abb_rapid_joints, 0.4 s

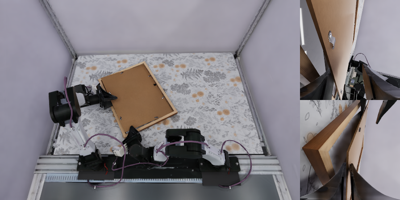R joints 85 129 54 57 47 -72, 176 143 41, 77 59 -24, 25 6 97, 7. L joints 18 115 52 -4 73 -27, 348 246 57, 41 -87 -27, 17 -22 96, 46. Camera -158 19 959, 49 2 -87, 1 -100 -2
T_ROB_R: MoveAbsJ [85.2,129.3,54.1,57.1,47.4,-71.6], vmax, fine, tool0;
T_ROB_R: g_MoveTo 6.9;
T_ROB_L: MoveAbsJ [17.8,115.0,52.0,-3.6,73.0,-27.4], vmax, fine, tool0;
T_ROB_L: g_MoveTo 46.3;

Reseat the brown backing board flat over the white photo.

T_ROB_R: MoveAbsJ [85.4,128.9,53.5,57.4,47.0,-71.5], vmax, fine, tool0;
T_ROB_R: g_MoveTo 2.9;
T_ROB_L: MoveAbsJ [14.5,112.1,58.2,-15.7,58.8,-24.0], vmax, fine, tool0;
T_ROB_L: g_MoveTo 51.5;
